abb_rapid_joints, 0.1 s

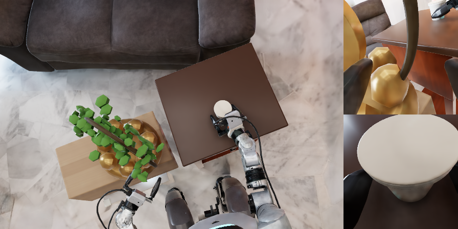R joints -15 -3 -10 16 0 17 17, 393 -159 773, 92 14 -37, 15 -99 -1, 78. L joints 7 35 -6 32 -26 -50 -50, 253 167 801, 72 -70 -5, -68 -68 -28, 78. Camera 135 14 1859, 27 1 -96, -29 -95 -9
T_ROB_R: MoveAbsJ [-14.7,-2.9,-10.1,16.3,-0.4,17.4,16.9], vmax, fine, tool0;
T_ROB_R: g_MoveTo 78.0;
T_ROB_L: MoveAbsJ [7.2,34.5,-6.3,31.7,-25.6,-50.2,-49.9], vmax, fine, tool0;
T_ROB_L: g_MoveTo 78.0;

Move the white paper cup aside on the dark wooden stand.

T_ROB_R: MoveAbsJ [-17.5,-3.1,-10.7,21.6,-0.6,14.5,16.3], vmax, fine, tool0;
